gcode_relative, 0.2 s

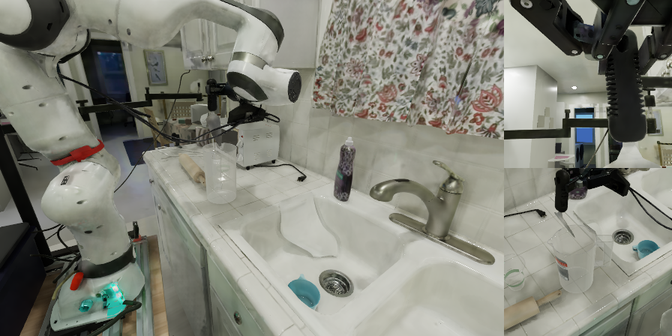R 376 187 607, -29 96 -6, 96 29 -2, 34. Camera 123 -612 658, 41 83 -38, 89 -45 0

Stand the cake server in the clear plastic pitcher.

G91 G1 X0.3 Y-1.7 Z-29.8 A-1.2 B-0.1 C-0.3 S0.0
